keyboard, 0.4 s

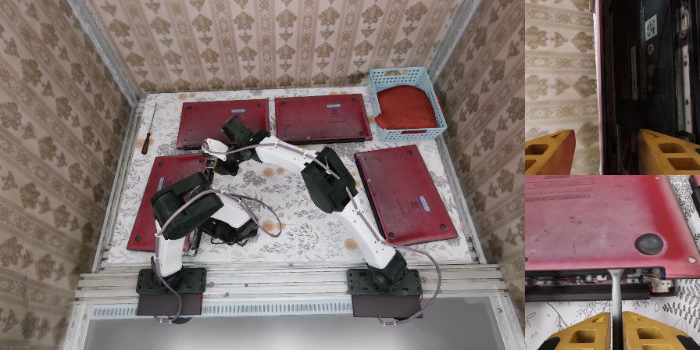R -199 908 540, -69 72 6, 11 3 99, 5. L -271 915 389, -77 32 56, 34 94 -6, 41. Camera 976, -5 87 49, 100 5 0

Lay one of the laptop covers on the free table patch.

R> x5 L> x5
